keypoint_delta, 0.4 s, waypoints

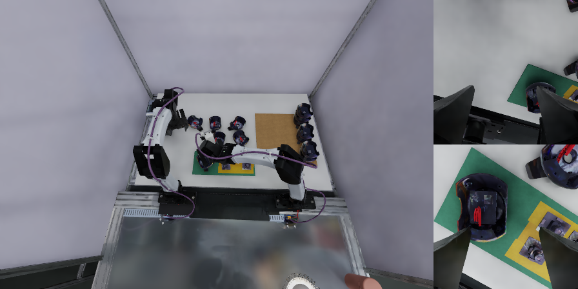R -58 875 394, -33 77 54, 87 3 49, 86. L -239 787 509, -12 95 29, 94 2 34, 78. Camera 966, -3 88 47, 100 3 0

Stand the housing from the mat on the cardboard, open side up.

R456512497492488513503493510 L501484536531499485508506504
